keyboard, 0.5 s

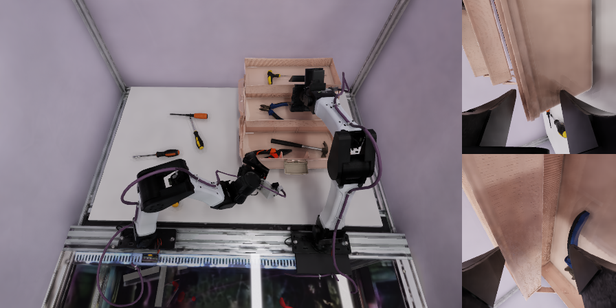R 237 747 748, 2 63 78, 0 78 -63, 82. L 69 849 487, 47 34 81, -18 94 -29, 60. Camera 944, -1 85 52, 100 1 0

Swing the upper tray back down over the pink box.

R> f3 w2 L> f14 x1
